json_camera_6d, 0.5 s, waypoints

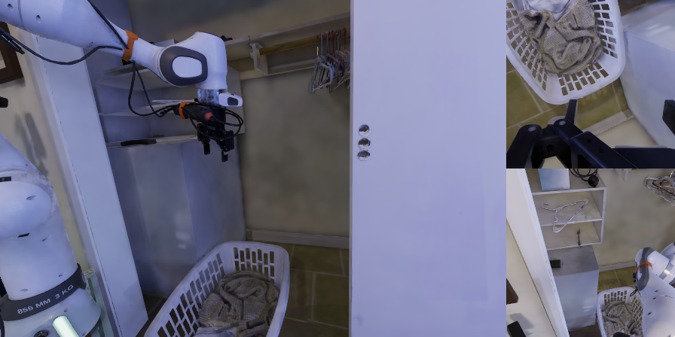R -126 -38 674, -5 90 44, -78 -31 55, 83. Camera 849, -10 -97 -21
{"arm": {"position": [-0.126, -0.038, 0.674], "rotation": [-0.627, 0.318, -0.711, -0.778, -0.309, 0.547], "gripper": 0.083}}

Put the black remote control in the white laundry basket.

{"arm": {"position": [-0.234, -0.093, 0.737], "rotation": [-0.814, 0.094, -0.573, -0.556, -0.409, 0.723], "gripper": 0.083}}
